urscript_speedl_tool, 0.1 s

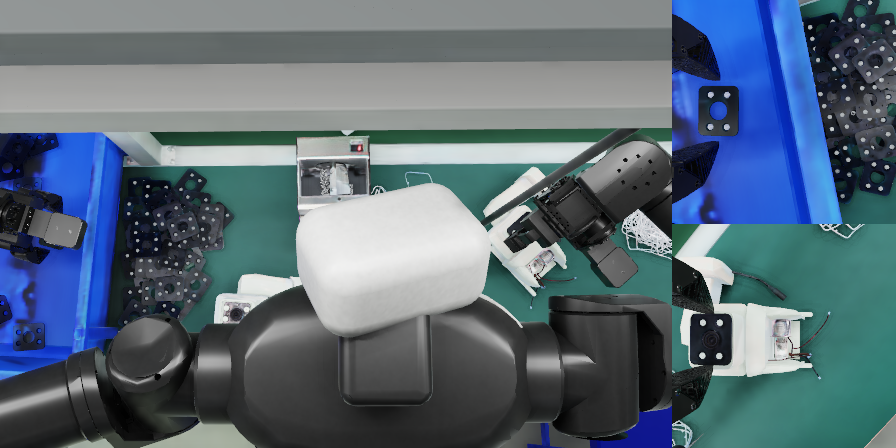R 333 1151 177, -2 100 4, -76 1 -65, 53. L -495 1147 172, 0 100 0, -26 0 -97, 62. Camera 1270, 0 99 16, 100 0 0

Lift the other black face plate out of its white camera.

speedl(in_tool([-0.001, -0.011, -0.055, 0.03, 0.00, 0.00]), a=5) # right
rq_move(135) # right
speedl(in_tool([0.001, -0.008, -0.166, 0.02, -0.01, 0.01]), a=5) # left
rq_move(83) # left
